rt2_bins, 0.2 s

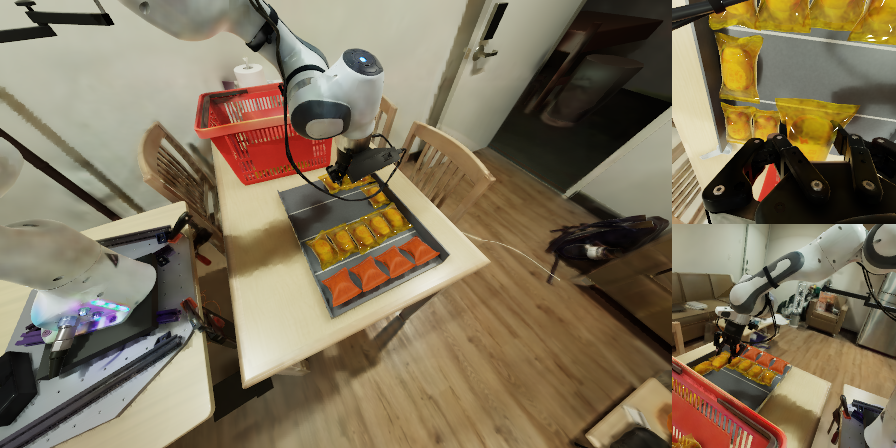R 657 9 144, 11 26 -96, -99 -3 -12, 52. Camera 385 -421 575, 29 53 -80, 88 -48 -1

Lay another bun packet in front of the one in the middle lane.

0 137 118 98 130 128 121 104
